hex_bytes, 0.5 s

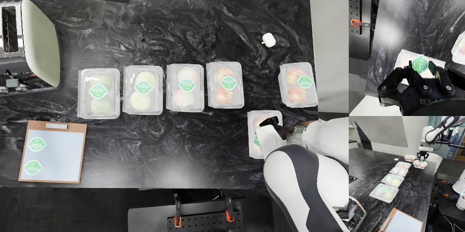R 348 579 -2, -1 100 -1, -27 0 96, 48. Camera 700, 11 99 13, 99 -11 0

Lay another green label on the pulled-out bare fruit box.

6AE7E887280B7F09DEE74
